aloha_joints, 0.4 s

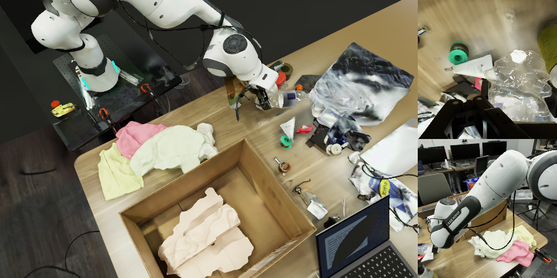R joints 19 34 17 -107 7 163 -34, 600 437 201, 24 38 -89, -85 53 0, 59. Camera 931 -125 1059, -35 29 -89, 63 78 0
[0.330, 0.599, 0.293, -1.862, 0.119, 2.852, -0.587, 0.70]

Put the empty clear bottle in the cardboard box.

[0.407, 0.410, 0.161, -1.927, 0.101, 2.745, -0.342, 0.22]
